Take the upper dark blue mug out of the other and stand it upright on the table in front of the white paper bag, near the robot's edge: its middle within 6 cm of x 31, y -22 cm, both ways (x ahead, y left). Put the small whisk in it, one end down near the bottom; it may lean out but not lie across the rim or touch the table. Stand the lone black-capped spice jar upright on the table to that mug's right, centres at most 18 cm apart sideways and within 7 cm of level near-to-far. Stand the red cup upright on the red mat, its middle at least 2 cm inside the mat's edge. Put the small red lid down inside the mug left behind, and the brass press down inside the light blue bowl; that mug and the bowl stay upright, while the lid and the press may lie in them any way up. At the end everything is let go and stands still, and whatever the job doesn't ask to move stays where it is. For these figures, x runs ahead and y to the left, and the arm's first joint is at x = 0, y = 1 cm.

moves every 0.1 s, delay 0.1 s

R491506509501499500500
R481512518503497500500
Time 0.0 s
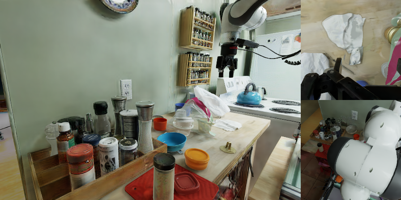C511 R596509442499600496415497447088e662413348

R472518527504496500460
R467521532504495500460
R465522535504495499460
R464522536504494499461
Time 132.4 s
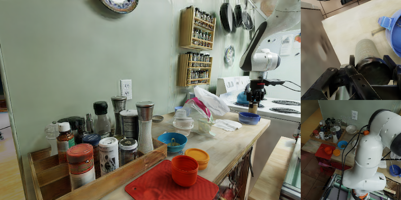C511 R664555478500600499406500465050e641416389

R504506502
R503504502
R503502502
R502501503
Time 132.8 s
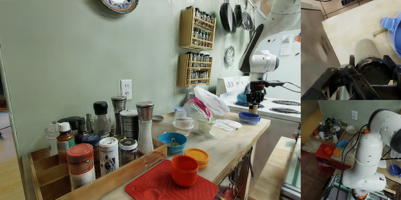C511 R665557478501600499407500465050e639416391

R501500503502499501529
R501500503502499501529
R501500502501499500529
R500501500501499500522
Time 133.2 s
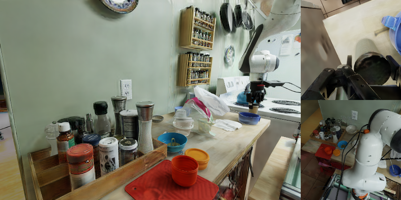C511 R665557478500600500407500464061e639417392

R499501499500500500513
R499501498
R500501498
R500501498
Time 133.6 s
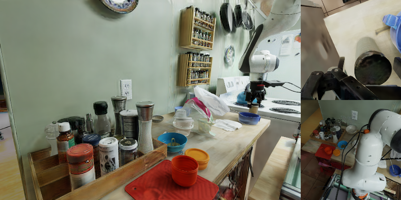C511 R665557479500600500407500464079e639416391

R500501498
R499501498
R499501498
R499501498
R500501498
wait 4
R500491500
R500483500
R499472500
R496463500
R492451498500500504500
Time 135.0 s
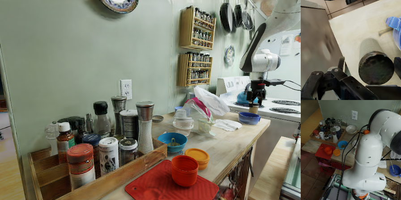C511 R667555479503600500407503463079e641416390

R491442497499500505500
R492434496500501506500
R494429496500502506500
R497445496500502504500
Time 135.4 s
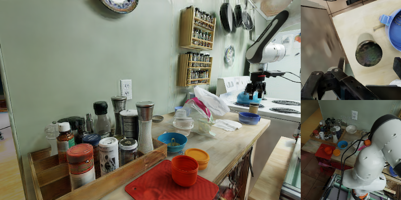C511 R665541479503600500407503462079e659413378

R500464496
R502482494
R503493494
R503497494498500497500
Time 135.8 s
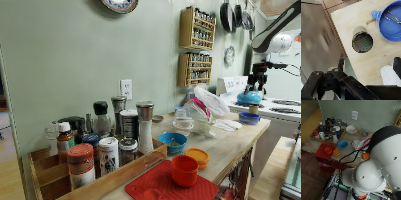C511 R664530480498600502407498463079e670414370

R504498495498500497500
R503497496
R502497497
R501497499
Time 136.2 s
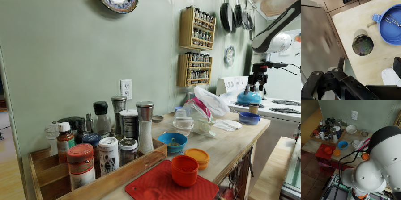C511 R665530478500600500407500463079e670414370

R500498500
hold
hold
hold
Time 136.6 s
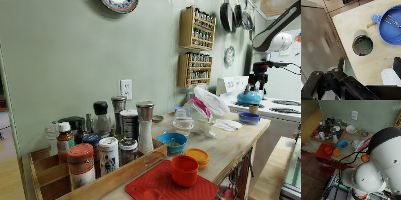C511 R665529478500600500407500463079e671414369

hold
hold
hold
hold
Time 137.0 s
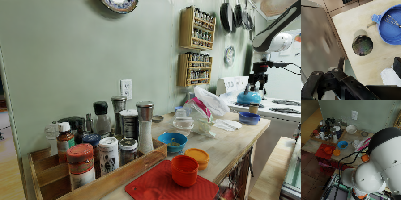C511 R665529478500600500407500463079e671414369

hold
hold
hold
hold
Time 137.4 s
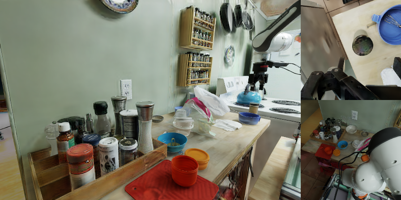C511 R665529478500600500407500463079e671414369

hold
hold
hold
hold
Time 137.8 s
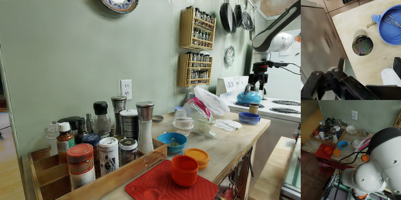C511 R665529478500600500407500463079e671414369

done
